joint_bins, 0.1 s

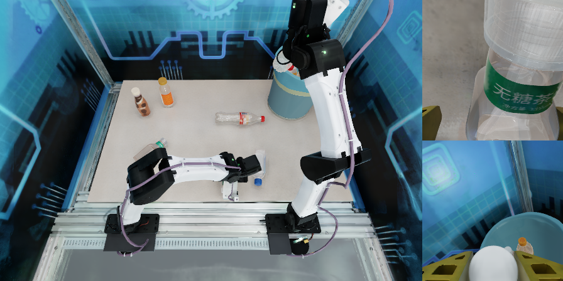R joints 18 107 139 -50 49 31, 459 -289 513, 83 -52 -20, -56 -77 -31, 30. L joints -70 118 82 -43 -19 112, 196 -73 43, 37 -6 -93, 2 100 -5, 85. Camera -116 0 852, 50 0 -86, 0 -100 -1

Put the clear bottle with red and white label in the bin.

120 136 131 130 131 121 0 128 129 129 127 128 128 233
